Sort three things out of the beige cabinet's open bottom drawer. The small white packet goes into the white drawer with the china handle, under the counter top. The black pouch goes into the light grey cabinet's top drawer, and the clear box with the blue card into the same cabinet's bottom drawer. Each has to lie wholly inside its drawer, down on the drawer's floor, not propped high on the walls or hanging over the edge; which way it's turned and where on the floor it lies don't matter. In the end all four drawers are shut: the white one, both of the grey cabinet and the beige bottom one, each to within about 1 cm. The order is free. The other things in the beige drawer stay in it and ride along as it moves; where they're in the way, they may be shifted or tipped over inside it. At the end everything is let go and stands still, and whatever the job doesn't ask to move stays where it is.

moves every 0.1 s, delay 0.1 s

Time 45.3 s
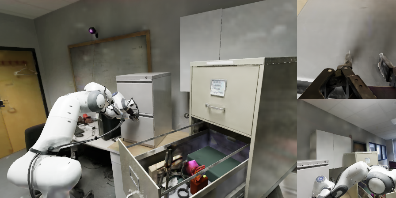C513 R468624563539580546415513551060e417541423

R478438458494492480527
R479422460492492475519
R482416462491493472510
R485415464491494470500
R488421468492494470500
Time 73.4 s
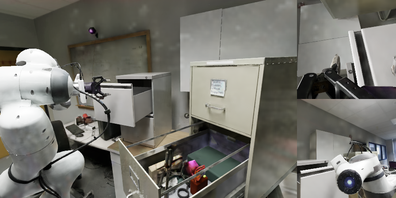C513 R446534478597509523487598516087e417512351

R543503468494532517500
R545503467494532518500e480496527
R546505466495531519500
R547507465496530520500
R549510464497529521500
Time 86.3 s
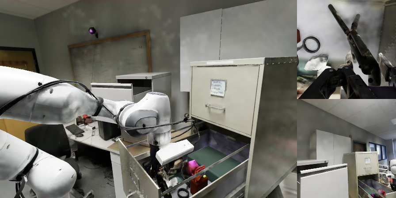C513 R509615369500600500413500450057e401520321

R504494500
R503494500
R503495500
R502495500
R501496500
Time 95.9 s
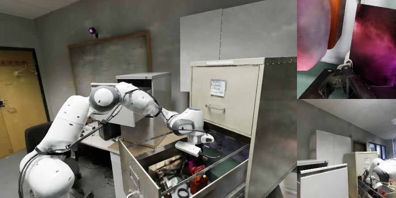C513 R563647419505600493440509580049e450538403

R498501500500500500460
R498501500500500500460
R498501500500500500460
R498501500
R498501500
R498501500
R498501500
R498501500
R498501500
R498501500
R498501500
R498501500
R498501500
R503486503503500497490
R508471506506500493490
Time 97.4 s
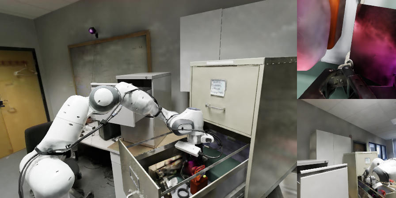C513 R562647419505600493440509580049e449537402

R509450506509500489490
R510430506512500486490
R506410502513500486490
R501398499514499486490
R503392498513497488490
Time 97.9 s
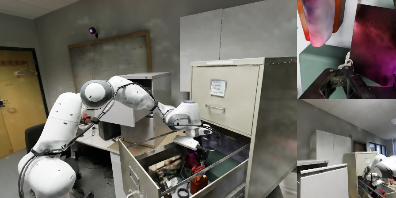C513 R565629422519598503442509581049e442529396

R506391498512495489490
R511392501511493491490
R514395502510491492490
R507398513509490493490
R500399522509490494490
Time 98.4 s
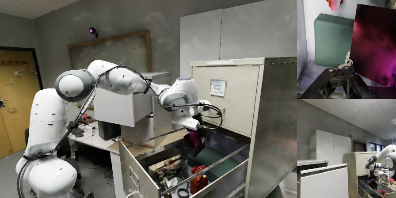C513 R566595424529594520437503577049e432518382

R485405535509490495490
R474410544509491496490
R463418550509492497490
R458423550509494497490
R454427550509495498490
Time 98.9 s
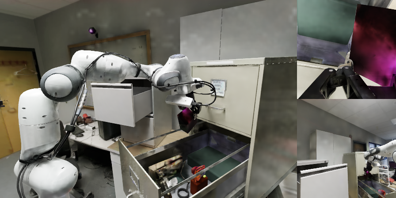C513 R555570442528589535428496569049e426514374

R452430549510496499490
R450433548509497499490
R449436547509498499490
R448439548509499499490
R448441548509499500490
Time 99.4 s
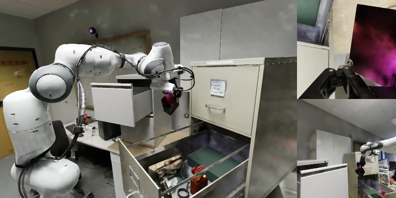C513 R535552465525584548423487562049e420512367

R448444549509499500490
R450445550508499499490
R452446552508499499490
R454447555507499498490
R455450558507499498490
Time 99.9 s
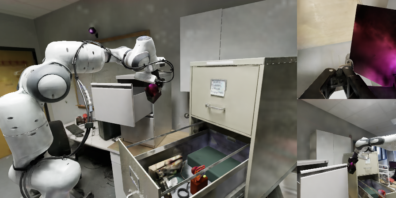C513 R510539488518580557419479555049e417511366

R456453561506498498490
R458460565505498499490
R460466569503498499490
R460476573501497499490
R460484577498496500490
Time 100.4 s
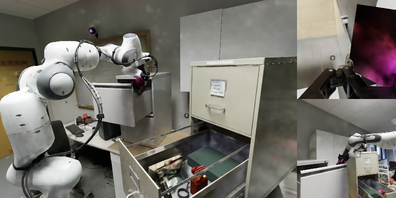C513 R488531510513578562415476547049e416512375

R462499576494495501490
R461514577490494502490
R464530569486494503490
R466540561482494504490
R467550545479495506490
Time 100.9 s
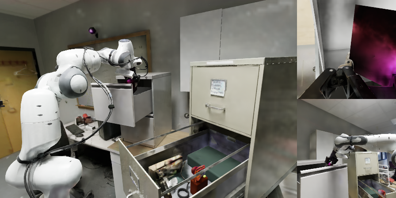C513 R469542533502586550411478540048e417520396

R469556532477495508490e524561580
R472561516476497510490e527562570
R477564504475499512490
R485561493475501511490
R487558487477501511490
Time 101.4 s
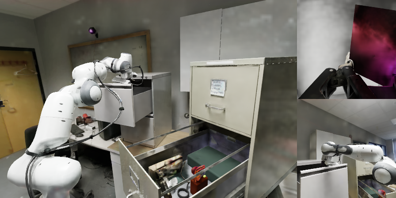C513 R452571537485597517411479540048e421534417

R491544489483502509490
R495532492489502507490
R499520495495503504490
R500512496498503503490
R502503496500504502490
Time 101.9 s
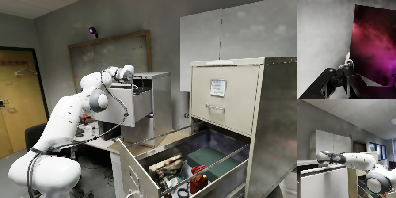C513 R447589534477597500412480543048e423544424

R503497497501503502490
R503494497501503502490
R503495498501503502490
R503495498501503501490
R503495498501503501490
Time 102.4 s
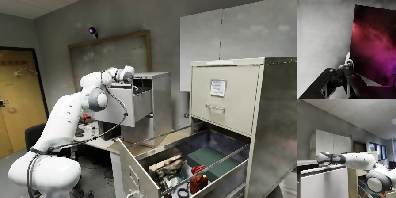C513 R447589534477597500412479543048e423542424

R503495498501503501490
R503495499
R503495499
R503495500
R502497501
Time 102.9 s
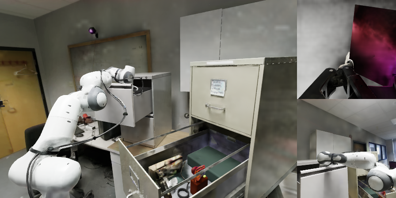C513 R447588533476597501414478545048e423541422

R501498501
hold
hold
hold
R500501501500500500532
R500501501500500500532
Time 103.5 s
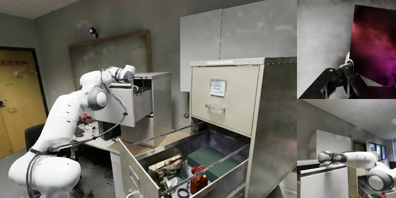C513 R448588533476597502414478546048e423541422

R500501501500500500532
R500501501500499500524
R501501501500499500516
R501501501499499500507
hold
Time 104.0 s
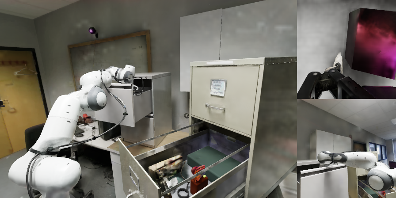C513 R447587533476597502414477546080e423541422

hold
R501502500
R502503500
R502503500
R501503500
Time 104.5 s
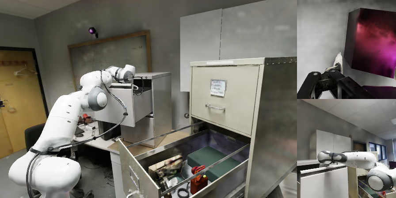C513 R447587533475597502414477545080e423541423

R501503500
R506485505504501498500
R511466509508501496500
R516441513514501494500
R519423516518501492500
